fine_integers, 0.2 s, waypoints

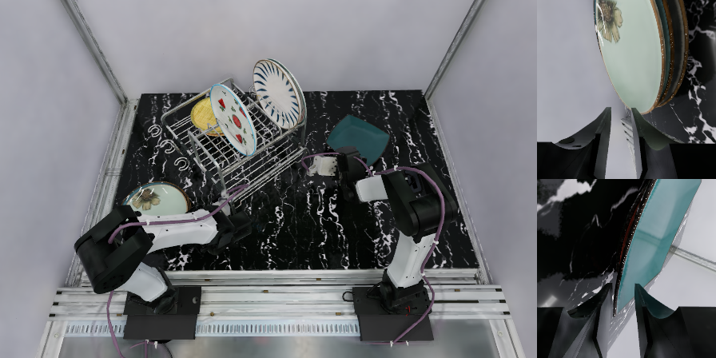R 427 -266 47, 79 -13 -59, 59 -9 80, 19. L 186 286 99, 59 64 -50, -26 -43 -86, 20. Camera -169 11 963, 50 1 -86, 0 -100 -1
42662,-26644,4674,17615,15046,7512,1923,18606,28615,9916,-20214,6781,-5048,1987

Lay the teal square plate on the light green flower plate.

42659,-26654,4678,17615,15041,7507,2048,18189,28827,10184,-20133,7096,-4682,2048
